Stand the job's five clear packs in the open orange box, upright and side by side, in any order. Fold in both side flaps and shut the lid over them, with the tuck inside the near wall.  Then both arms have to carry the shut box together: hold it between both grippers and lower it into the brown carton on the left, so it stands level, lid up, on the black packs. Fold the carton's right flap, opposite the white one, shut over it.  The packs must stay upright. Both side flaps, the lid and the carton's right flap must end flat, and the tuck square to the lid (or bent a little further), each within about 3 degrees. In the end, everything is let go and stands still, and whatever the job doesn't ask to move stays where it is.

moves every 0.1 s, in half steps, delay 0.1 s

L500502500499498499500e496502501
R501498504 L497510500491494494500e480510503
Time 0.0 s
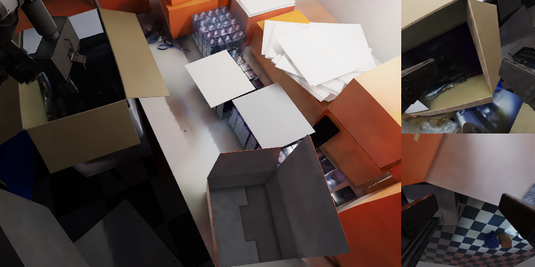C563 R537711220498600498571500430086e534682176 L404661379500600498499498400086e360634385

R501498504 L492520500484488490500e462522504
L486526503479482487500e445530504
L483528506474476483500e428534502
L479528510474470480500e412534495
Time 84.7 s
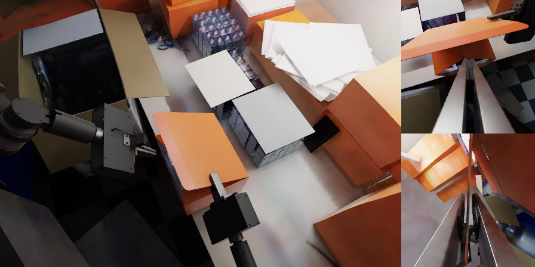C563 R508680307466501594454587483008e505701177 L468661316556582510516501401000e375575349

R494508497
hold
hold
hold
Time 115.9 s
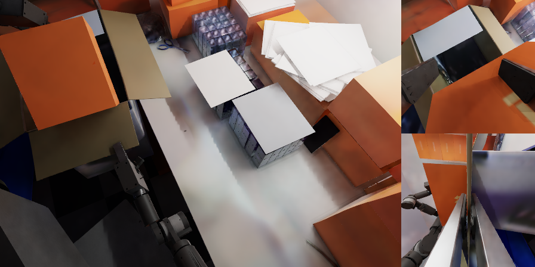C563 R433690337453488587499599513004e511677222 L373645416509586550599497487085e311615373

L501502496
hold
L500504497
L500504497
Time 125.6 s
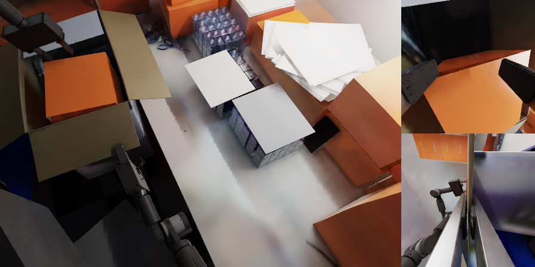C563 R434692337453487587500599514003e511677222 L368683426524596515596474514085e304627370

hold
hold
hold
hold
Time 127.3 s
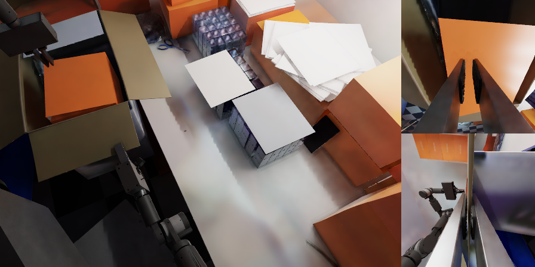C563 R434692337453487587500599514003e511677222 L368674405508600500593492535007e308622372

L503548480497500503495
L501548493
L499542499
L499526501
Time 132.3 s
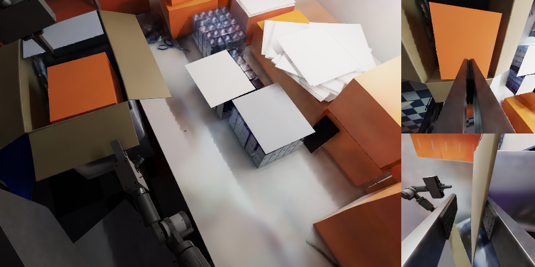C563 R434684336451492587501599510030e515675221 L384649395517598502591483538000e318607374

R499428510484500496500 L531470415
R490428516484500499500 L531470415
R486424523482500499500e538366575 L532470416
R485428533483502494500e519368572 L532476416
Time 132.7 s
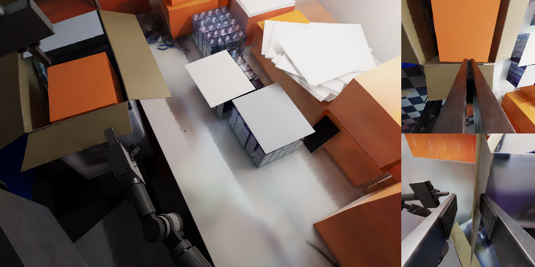C563 R433668338452501587504600501030e518670223 L391642377517598502591483538000e321600372

R482434538487502496500e492408554 L532480416
R478440542 L534490415
R476444547 L535498414
R475452551 L537506415
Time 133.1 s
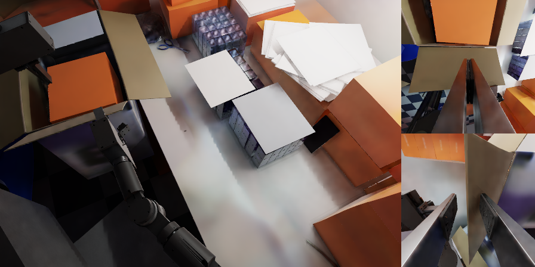C563 R429654347453508588507600494030e517653234 L399639358517598503591483538000e327591369

R472458554 L537514415
R480476528 L538516414
R492494503 L538516414
L517542460
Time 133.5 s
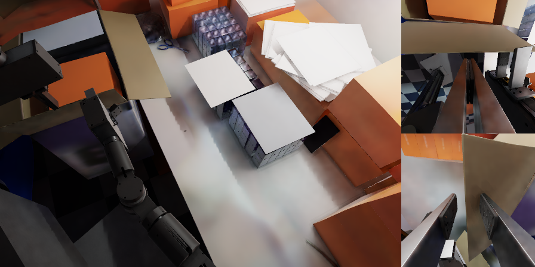C563 R425647355453508588507600494030e509652239 L407642339518598503591483538000e334584366

Re494516497 L497568508
R520504460e528534474 L482546547
R539508418 L469520571
R558520408500500500515 L462502586
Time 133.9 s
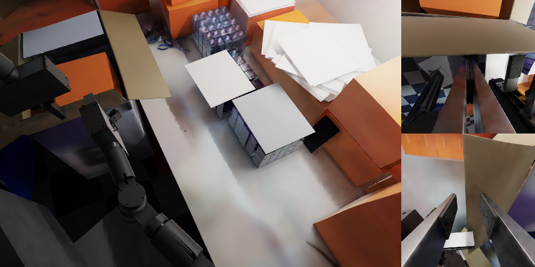C563 R427648349452508587507600495030e513656235 L406651342518598503591482536000e333587368

R566530408500500500515e562568418 L459490595
R575538408500502500524e553578404 L461494596
R577544405499502501521 L462500598
R580546405499502499525 L464516596
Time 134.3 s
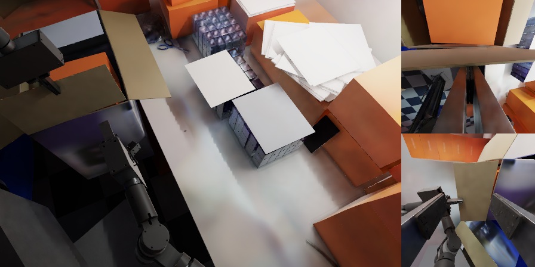C563 R441654328452508587506600495063e526668217 L397650363518598503592482536000e323599372

R579546406499500499520 L465532595
R547528448e515532422 L468548586
R514508489e494522477 L471560581
L476574569e477558506
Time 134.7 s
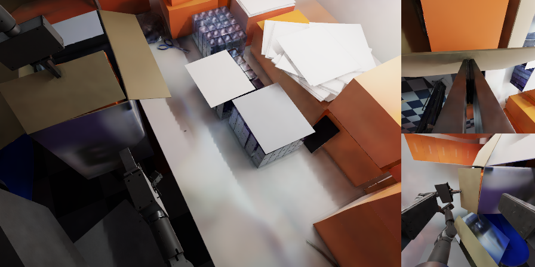C563 R453661313452509587507600494086e535674198 L390658383518598503592482536000e316610374

L480586559e477556503
L485586544
L490582533
L496568518
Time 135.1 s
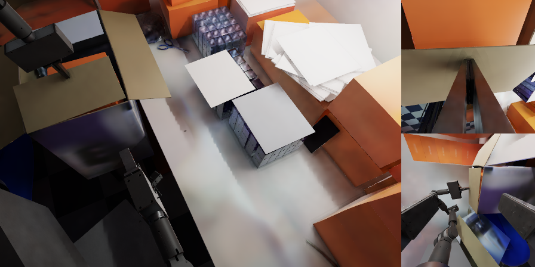C563 R453661313452509587507600494086e534675197 L386676394518598503591482537000e312620374

L499554510
L499536504
L500522500
L501512501
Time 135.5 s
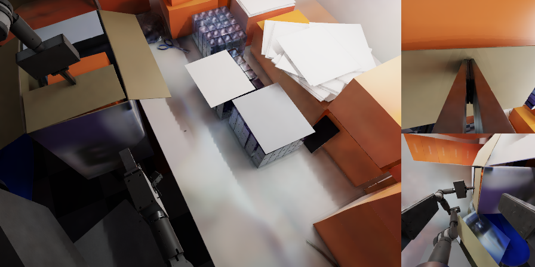C563 R454661313452509587507600494086e534675197 L386686396518598503591482537000e310623374

L500508500
L500504500
hold
L504468499500500500520
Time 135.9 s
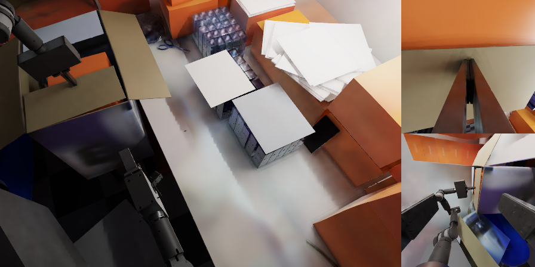C563 R454661313452509587507600494086e534675197 L386687396518598503591482537000e310623374

L510434496501500499520
L528394491501502499540
L542366486500502500540
L527420490501500501540e540464508
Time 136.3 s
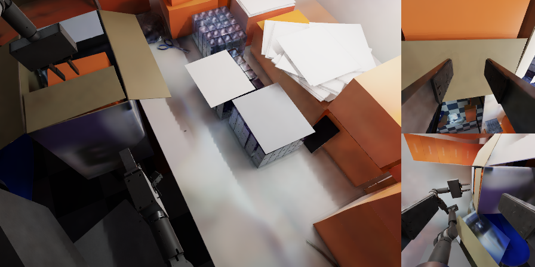C563 R454661313452509587507600494086e534675197 L390671395518598502591483537051e314618375

L507482496501500501528e513500504
L499502499500500500508
hold
hold
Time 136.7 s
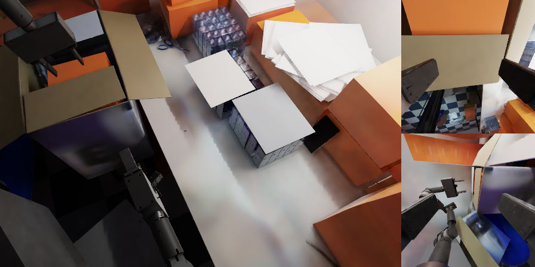C563 R454661313452509587507600494086e534675197 L392664394517598503591483537085e319614376

hold
hold
hold
hold
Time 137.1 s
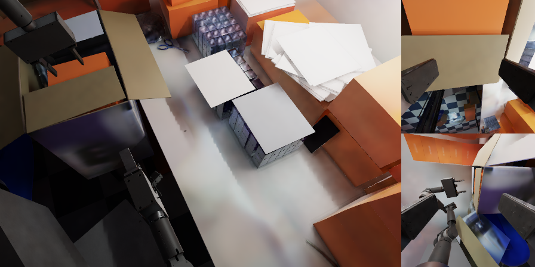C563 R454661313452509587507600494086e534675197 L392664394517598503591483537085e319614376

hold
hold
hold
hold
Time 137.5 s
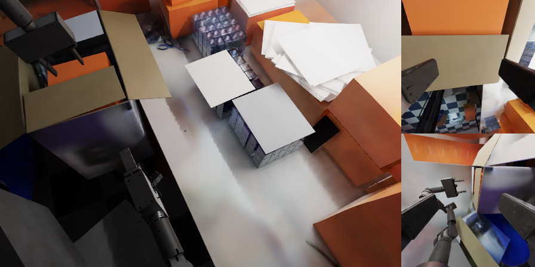C563 R454661313452509587507600494086e534675197 L392664394518598503591483537085e319614376

hold
hold
hold
hold
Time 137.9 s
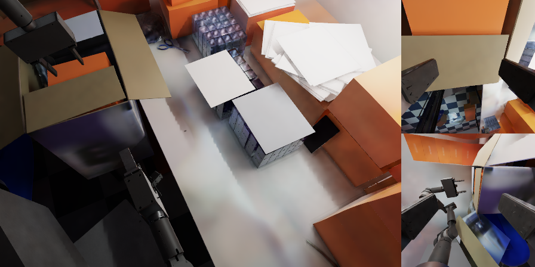C563 R454661313452509587507600494086e534675197 L392664394518598503591483537085e319614376

done
